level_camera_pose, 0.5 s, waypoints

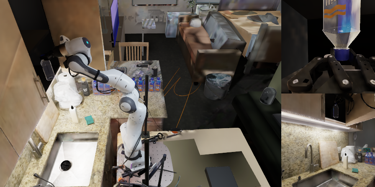R -638 642 1177, -92 36 14, -16 -2 -99, 30. Camera 1626, 0 63 78, 100 0 0
R340661544408536514484498401030

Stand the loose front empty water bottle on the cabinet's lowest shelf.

R327659547407533517482500402000
